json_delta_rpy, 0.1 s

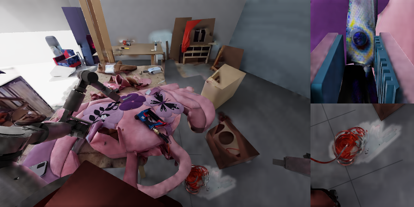R 406 -411 247, 50 0 -87, 0 -100 0, 74. L 515 510 223, 50 -18 -85, -33 -94 1, 18. Base. Head 23 41. Camera 51 30 723, 69 30 -66, 39 -92 0

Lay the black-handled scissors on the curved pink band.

{"left": {"position": {"x": -1.1, "y": 0.3, "z": 3.0}, "rotation": {"roll": 0.0, "pitch": -0.1, "yaw": 0.3}, "grip": 0.00}}
